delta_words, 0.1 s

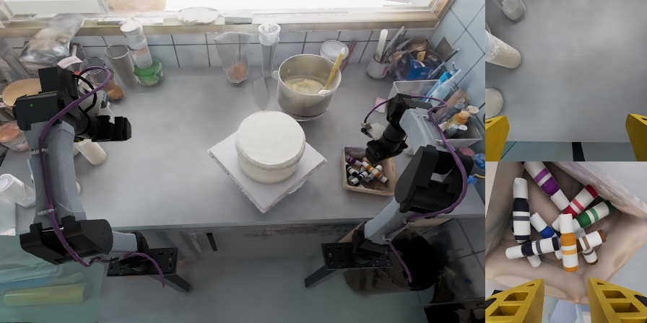R 457 760 475, 9 100 0, 93 -8 35, 31. L -370 575 442, -3 88 47, 100 1 6, 93. Camera 882, 0 85 52, 100 0 0

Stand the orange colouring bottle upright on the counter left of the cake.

R right 9 down 29 near 5 tipnear 6 ccw 6 tipright 2 close 1
